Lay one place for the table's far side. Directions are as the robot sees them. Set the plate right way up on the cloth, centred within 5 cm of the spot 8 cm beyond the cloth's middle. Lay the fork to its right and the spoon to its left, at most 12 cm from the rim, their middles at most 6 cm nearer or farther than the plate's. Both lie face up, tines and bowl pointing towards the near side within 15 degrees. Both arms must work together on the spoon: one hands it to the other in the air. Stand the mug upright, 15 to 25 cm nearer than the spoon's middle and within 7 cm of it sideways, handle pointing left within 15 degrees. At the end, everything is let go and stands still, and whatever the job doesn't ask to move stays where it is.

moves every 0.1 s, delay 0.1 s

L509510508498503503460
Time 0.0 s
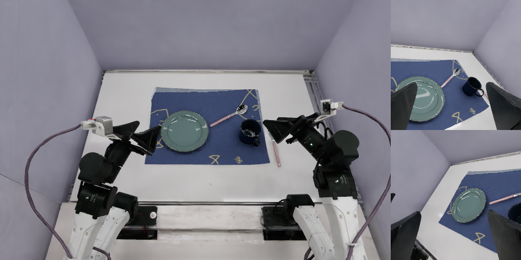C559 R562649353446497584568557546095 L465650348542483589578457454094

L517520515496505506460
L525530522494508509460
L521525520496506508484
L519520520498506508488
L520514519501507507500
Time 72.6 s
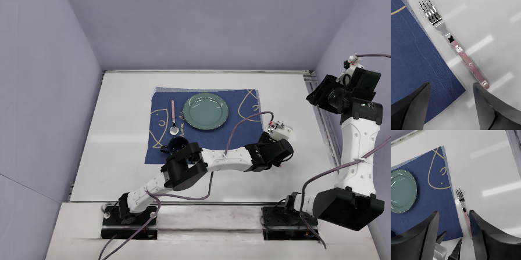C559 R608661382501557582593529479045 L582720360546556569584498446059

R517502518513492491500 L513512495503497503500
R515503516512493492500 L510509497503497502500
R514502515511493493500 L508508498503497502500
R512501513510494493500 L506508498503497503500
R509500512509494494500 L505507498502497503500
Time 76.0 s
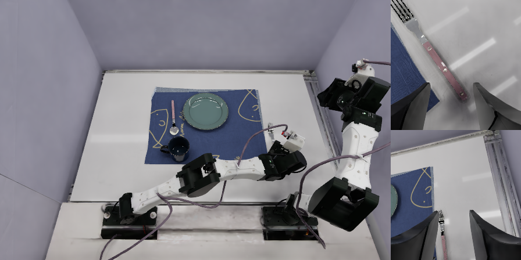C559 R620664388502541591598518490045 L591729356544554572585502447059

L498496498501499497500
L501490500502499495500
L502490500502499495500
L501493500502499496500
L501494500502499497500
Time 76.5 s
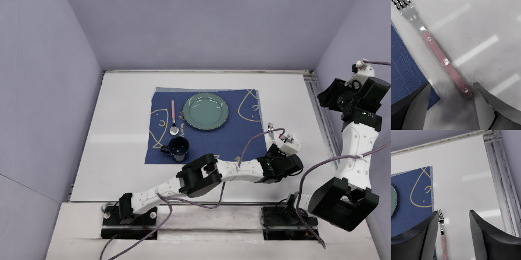C559 R620664388503542591598518489045 L590734355543555572585503447059

L501495500501499497500
L499499499
L499503499
L498505499
L498507499
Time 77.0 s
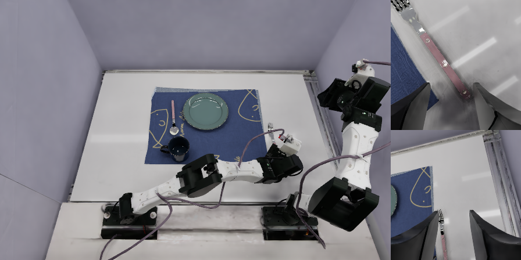C559 R620664388503542591598518489045 L591733355544554572585502447059

L498509499
L498510499
L498510499
L498511499
L497513499
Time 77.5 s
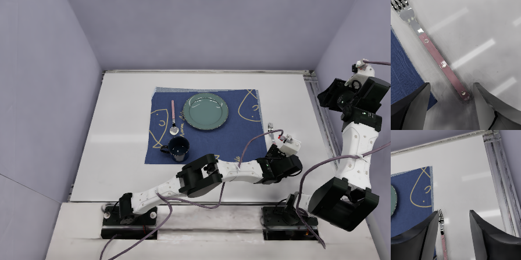C559 R620664388503542591598518489045 L591734356545553572585500447059

L497514499
L496515499
L496514499
L496514499
L496514499
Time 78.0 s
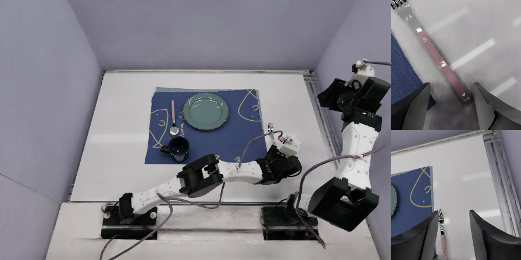C559 R620664388503542591598518489045 L591736356545553572585500447059

L496516499
L495517499
L494518498
L494519498
L494521497
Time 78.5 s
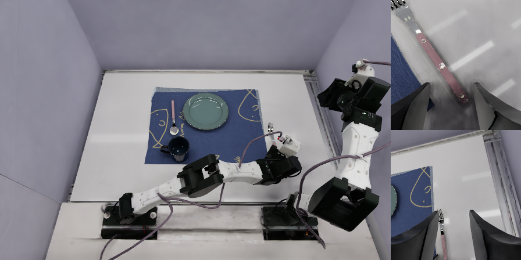C559 R620664388503542591598518489045 L592736356545551573585499448059

L493522497499500503500
L493524497499500504500
L493525497499500504500
L500500500500500500500
hold
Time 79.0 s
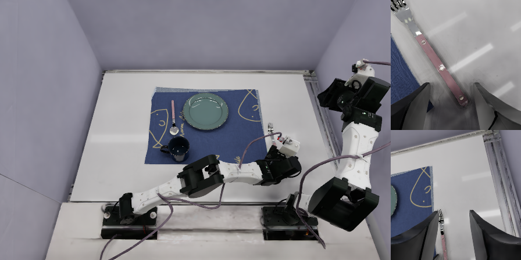C559 R620664388503542591598518489045 L592736356545550574586498448059

hold
hold
hold
L500500500
hold
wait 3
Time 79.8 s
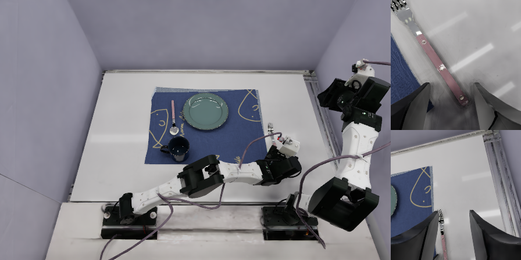C559 R620664388503542591598518489045 L592736356545550574586499448059

L500500500500500500460
L500500500500500499460
L500500500500500499460
L500500500500500500478
L500500500500500500485
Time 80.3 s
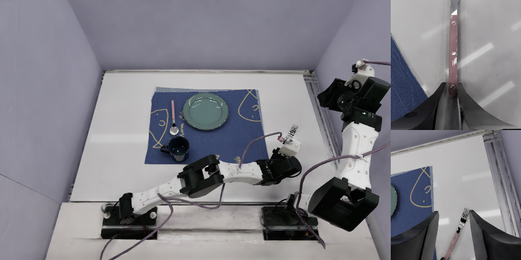C559 R620664388503542591598518489045 L592736356545550574585499448014

L500500500500500500489
L500500500500500500489
L500500500500500500489
L500493500
L500485500
L500468500
L500451500
L500452500
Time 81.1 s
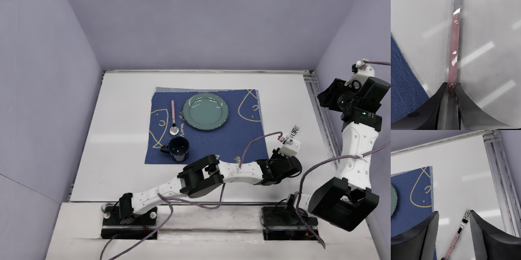C559 R620664388503542591598518489045 L592735356544552573585500448012

L502455501501500497490
L502461501502500495490
L504462502502500494490
L505460502502500493490
L505460502502500493490
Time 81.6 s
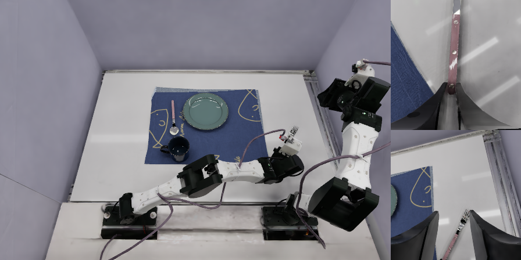C559 R620664388503542591598518489045 L591734356542554573585503448012

L505462502502500493490
L504469502502499494490
L503482501501499497490
L501498501
L500508501
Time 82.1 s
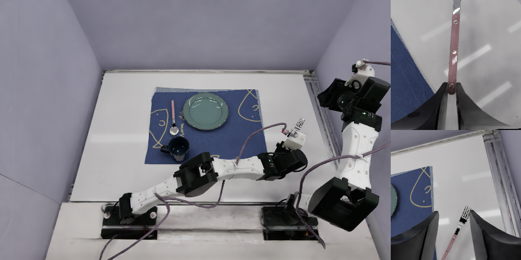C559 R620664388503542591598518489045 L593721356546550573585497448012

L498513500
L498513500
L499512500
L499511500
L499511500
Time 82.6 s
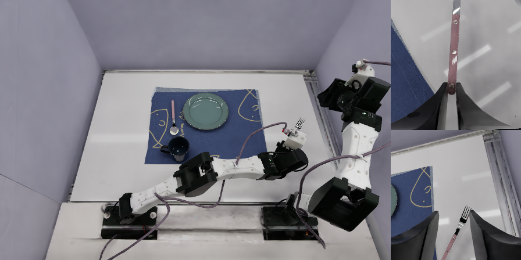C559 R620664388503542591598518489045 L593720356546550573585497448012

L499512500
L499512500
L499509500
L499503500
L500497500
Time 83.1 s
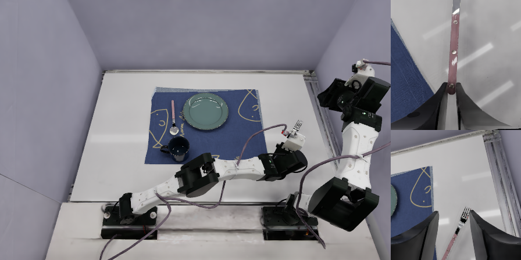C559 R620664388503542591598518489045 L592724356545551573586499448012

L501495500
L501495500
L501495500
L501496500
L489489503498507504490
L477482506496513510490
R488507496501493499500 L466477507495518514490
R475515492501485498500 L461465510494522514490
R474515492501484498500 L470463510495518509490
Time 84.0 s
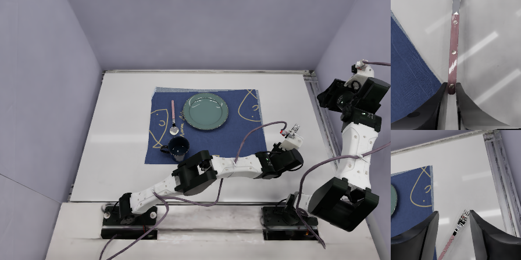C559 R619666387501542591598519490045 L586725356545558568581506441012

R468511492503480496500 L470466506494521509490
R464509493505476494500 L468475501493524511490
R468508494505479494500 L470489496493522512490
R465511492505477494500 L466490496493524511490
R464512492506475494500 L464486499492526509490
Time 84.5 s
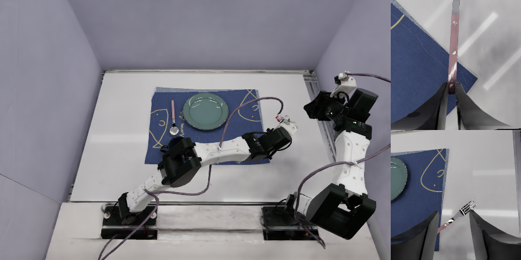C559 R608674383484543589598519509045 L576715362550566556568510427012

R468510493505478495500 L467487498493522507490
R466511492505476495500 L466482500493524505490
R463512492506475495500 L464482499493527503490
R468510492505478495500 L469487495494524503490
R465513490505477495500 L467489494493527501490
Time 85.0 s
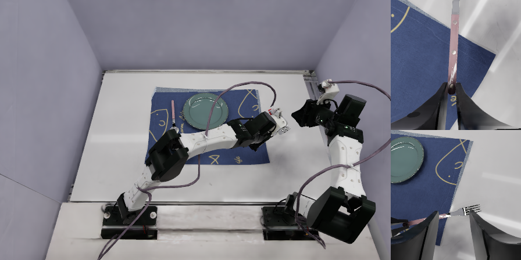C559 R597681380464543583593516532045 L563711366554574540551510414012

R464513490506476495500 L464490497493528499490
R469512490505479496500 L469494494493525499490
R466514489504477496500 L465494495494527496490
R465514489505475496500 L464494495494529493490
R468513490504478497500 L471496490494526493490
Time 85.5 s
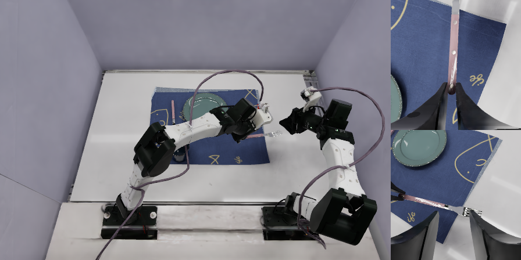C559 R586687377448542574584511553045 L550711370559578523531505405012

R465519488502477498500 L472494492495527489490
R465522487502476498500 L469496494496528486490
R469520489501479498500 L474497490496525487490
R467521487502477498500 L473497492498526483490
R466521487502476498500 L473496495499526479490
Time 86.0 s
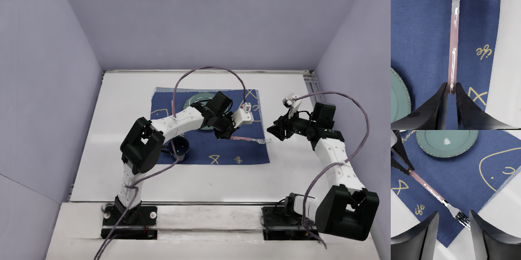C559 R574693374433543560569507572045 L536714373566575505511498401012

R470518487502479499500 L479495491499524480490
R468520486501478499500 L478494492500523478490
R471519486501480499500 L481493492501521477490
R469518486501479499500 L481494490501521477490
R477514488500484500500 L489491487500518480490
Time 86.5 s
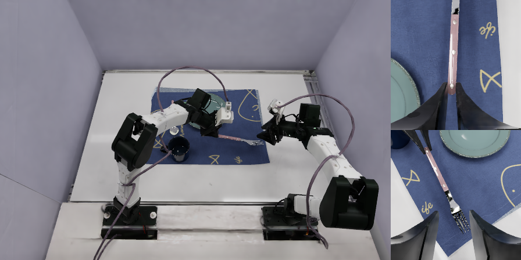C559 R563700371423545544551503586045 L525718376576565493493497400012

R482512490500486500500 L497487487501514484490
R484510490500488501500 L503488484499511487490
R483510489500487501500 L505490481498510490490
R483509489499488501500 L504491481497508491490
R485508490499489501500 L503491482497508492490
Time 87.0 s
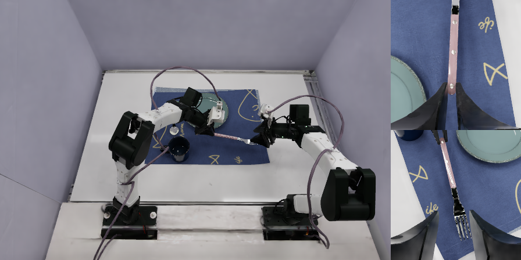C559 R558704369419547534539501592045 L522718378581558489486501401012

R486507490499490501500 L503491484497506493490
R487507491499491502500 L504489488497505494490
R487506491499491502500 L503490491497503495490
R489505492499492502500 L502494494498502497490
R491504493499493502500 L501499496
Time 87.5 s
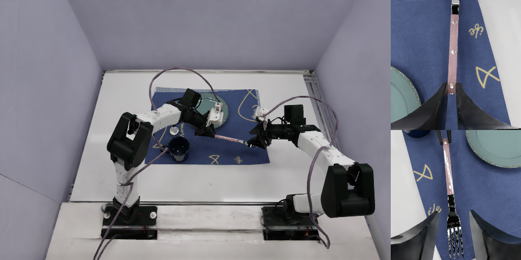C559 R554706367417548529533500594045 L523715374583553484480501402012

R493502494499494502500 L499502498
R494501494499495502500 L499503499
R494501494498495503500 L499503499
R494501494498495503500 L499503499
R495501494498496502500 L499503500
